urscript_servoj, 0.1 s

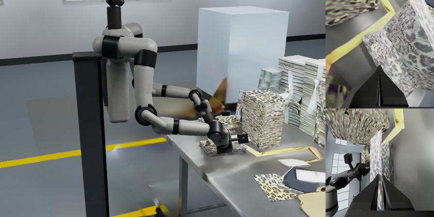R joints 7 22 12 -93 52 65 -31, 503 -181 84, 49 75 -45, 1 -52 -85, 8. L joints -1 4 -23 -88 10 53 -11, 532 -20 38, 39 -46 -80, -47 -84 26, 0. Torso joints 706. Base. Camera -117 -1677 834, 20 92 -34, 98 -21 0
servoj([0.1219, 0.3898, 0.2070, -1.6211, 0.9112, 1.1346, -0.5331]) # right
rq_move(231) # right
servoj([-0.0251, 0.0642, -0.4052, -1.5306, 0.1679, 0.9313, -0.1938]) # left
rq_move(255) # left
set_torso([0.706])
set_base([0.000, 0.000, 0.0000])

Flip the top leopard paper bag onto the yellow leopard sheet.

servoj([0.1210, 0.4096, 0.2487, -1.6968, 0.9253, 1.2009, -0.4531]) # right
rq_move(255) # right
set_base([0.000, 0.000, 0.0003])
